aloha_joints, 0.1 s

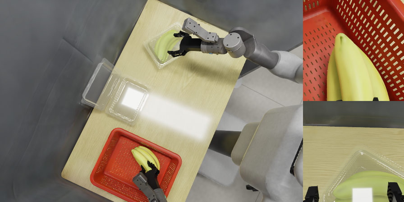R joints -8 22 -3 -125 35 60 -15, 464 -230 217, 80 13 -59, 14 -99 -2, 72. L joints 36 35 -15 -114 -29 38 -30, 328 279 81, 57 -44 -69, -42 -88 21, 26. Camera 390 119 1104, 5 -11 -99, -89 -46 1
[0.634, 0.619, -0.259, -1.994, -0.500, 0.657, -0.520, 0.36, -0.137, 0.390, -0.047, -2.176, 0.612, 1.040, -0.262, 1.00]

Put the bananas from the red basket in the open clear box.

[0.642, 0.615, -0.265, -2.001, -0.501, 0.654, -0.517, 0.00, -0.137, 0.391, -0.047, -2.176, 0.613, 1.040, -0.263, 1.00]
